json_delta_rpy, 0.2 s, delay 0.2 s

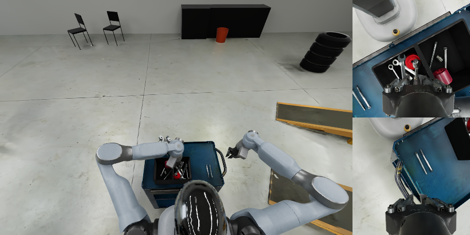R 452 -328 166, 15 19 -97, 46 85 24, 17. L 393 45 131, 2 -4 -100, 46 89 -3, 24. Camera -44 59 1158, 68 -1 -74, -2 -100 -1

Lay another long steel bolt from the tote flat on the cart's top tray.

{"right": {"grip": 0.17}, "left": {"position": {"x": -2.8, "y": 32.9, "z": -0.5}, "rotation": {"roll": -0.8, "pitch": 1.3, "yaw": -4.6}, "grip": 0.18}}
